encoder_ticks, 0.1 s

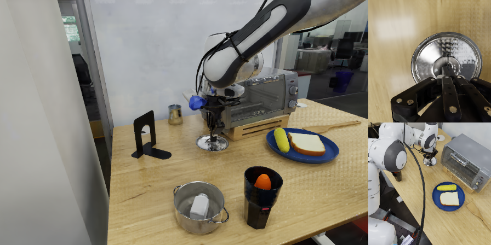R joints 14 36 -13 -95 10 131 119, 684 45 66, 0 2 -100, 84 -54 -1, 3. Camera 304 548 417, 66 -63 -42, -70 -72 -3
2212,2459,1901,970,2165,3534,3403,3

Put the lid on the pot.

2261,2377,1896,886,2128,3534,3388,0
